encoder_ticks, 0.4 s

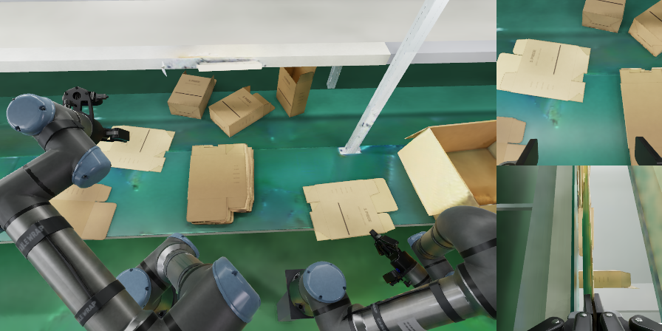R joints -165 -133 -118 -109 161 -270, 201 -565 18, 83 56 0, 0 0 100, 5. L joints -45 -54 -110 -85 69 41, 381 334 435, 50 -1 -87, -1 -100 1, 88. Camera -143 -39 1076, 54 -4 -84, -5 -100 1
173,535,706,803,3878,-1030,5,1531,1434,798,1083,2836,2514,88

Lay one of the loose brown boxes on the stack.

173,588,700,757,3878,-1030,0,1531,1434,798,1083,2836,2514,88
